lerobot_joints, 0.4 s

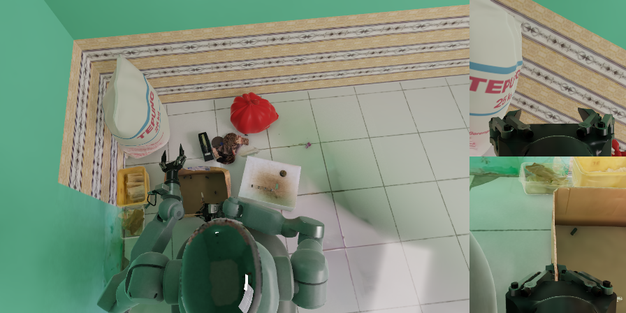R joints -34 74 -49 76 4 -20 -27, 267 202 87, -2 69 -72, 99 9 6, 4. L joints 78 -58 -16 -113 -53 -10 -28, 524 278 384, 98 10 -17, 17 -87 46, 89. Camera 53 -24 1584, 34 2 -94, 1 -100 -1
{"right_j1.pos": -33.6, "right_j2.pos": 74.3, "right_j3.pos": -48.9, "right_j4.pos": 76.1, "right_j5.pos": 4.3, "right_j6.pos": -20.4, "right_j7.pos": -26.6, "right_grip.pos": 4, "left_j1.pos": 77.9, "left_j2.pos": -58.0, "left_j3.pos": -16.3, "left_j4.pos": -113.0, "left_j5.pos": -52.8, "left_j6.pos": -9.6, "left_j7.pos": -28.4, "left_grip.pos": 92}

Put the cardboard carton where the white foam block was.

{"right_j1.pos": -33.9, "right_j2.pos": 74.4, "right_j3.pos": -48.9, "right_j4.pos": 76.2, "right_j5.pos": 4.1, "right_j6.pos": -20.5, "right_j7.pos": -26.5, "right_grip.pos": 45, "left_j1.pos": 77.9, "left_j2.pos": -58.0, "left_j3.pos": -16.3, "left_j4.pos": -113.0, "left_j5.pos": -52.8, "left_j6.pos": -9.6, "left_j7.pos": -28.4, "left_grip.pos": 92}
